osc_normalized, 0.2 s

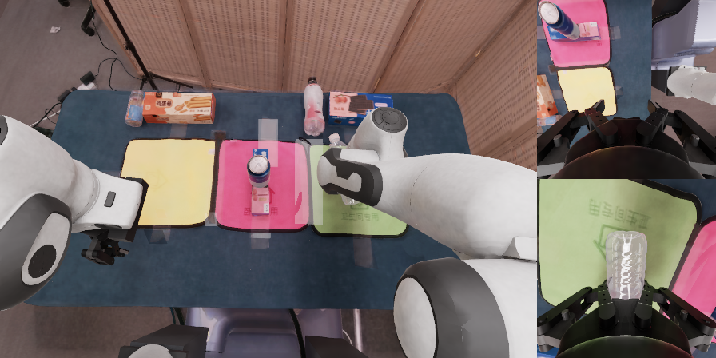R 567 -241 29, 1 0 -100, -29 96 0, 50. L 320 249 296, -5 1 -100, -100 1 5, 85. Camera 241 -27 842, 34 3 -94, 8 -100 0

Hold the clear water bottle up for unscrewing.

[0.003, -0.002, 0.197, 0.031, -0.075, 0.050, -0.17, 0.000, 0.000, 0.000, 0.000, 0.000, 0.000, -1.00]
